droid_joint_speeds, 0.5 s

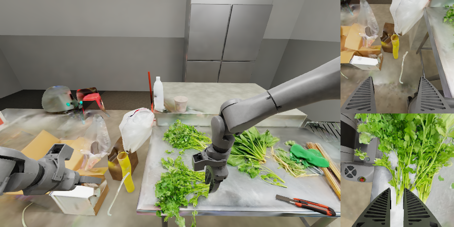R joints 63 -38 -135 -121 55 -49 28, 404 -155 44, 1 0 -100, 99 15 1, 33. L joints 90 57 -44 -137 -124 67 62, 377 371 116, 50 1 -87, 1 -100 -1, 119. Base. Camera 41 26 636, 86 0 -51, 0 -100 1

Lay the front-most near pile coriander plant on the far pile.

[-0.01, 0.00, 0.00, -0.01, 0.01, 0.00, -0.01, 0.71, 0.00, 0.00, 0.00, 0.00, 0.00, 0.00, 0.00, 0.01, 0.000, 0.000, 0.000]
